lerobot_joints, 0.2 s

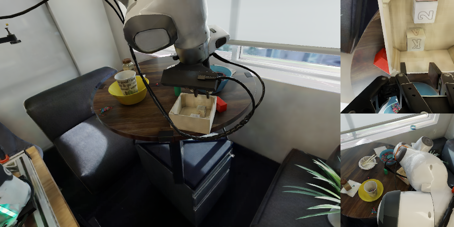R joints -28 19 0 -111 26 144 -68, 616 -289 87, 35 10 -93, -33 94 -2, 38. Camera 214 -579 393, 52 60 -61, 69 -71 -12
{"j1.pos": -28.1, "j2.pos": 18.6, "j3.pos": -0.2, "j4.pos": -111.0, "j5.pos": 26.2, "j6.pos": 143.7, "j7.pos": -67.9, "grip.pos": 43}

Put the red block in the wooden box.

{"j1.pos": -22.3, "j2.pos": 18.1, "j3.pos": -4.5, "j4.pos": -109.3, "j5.pos": 17.0, "j6.pos": 144.3, "j7.pos": -46.8, "grip.pos": 43}
